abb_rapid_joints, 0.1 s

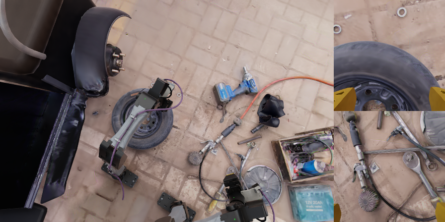R joints -44 75 81 -73 -23 -2, 245 -322 262, 53 2 -85, -51 -79 -34, 79. L joints -2 106 100 -63 2 2, 427 155 190, 35 -5 -94, -9 -100 2, 60. Camera 197 -24 1295, 17 12 -98, 50 -86 -1
T_ROB_R: MoveAbsJ [-43.9,75.0,81.1,-72.8,-22.7,-2.1], vmax, fine, tool0;
T_ROB_R: g_MoveTo 79.1;
T_ROB_L: MoveAbsJ [-2.0,106.1,99.8,-63.1,2.2,2.5], vmax, fine, tool0;
T_ROB_L: g_MoveTo 59.9;

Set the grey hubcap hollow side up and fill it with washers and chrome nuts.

T_ROB_R: MoveAbsJ [-47.5,75.1,79.5,-70.3,-26.8,0.7], vmax, fine, tool0;
T_ROB_R: g_MoveTo 71.0;
T_ROB_L: MoveAbsJ [-3.5,112.6,105.9,-62.0,1.2,1.3], vmax, fine, tool0;
T_ROB_L: g_MoveTo 53.2;
